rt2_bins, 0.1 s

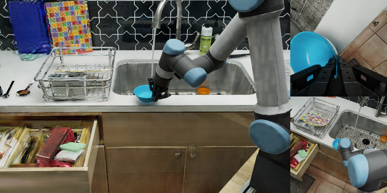R 544 81 47, 35 -4 -94, -93 9 -35, 4. Camera -181 930 731, 58 -63 -52, -74 -68 0

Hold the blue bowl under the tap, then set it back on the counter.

0 128 128 125 128 128 128 255
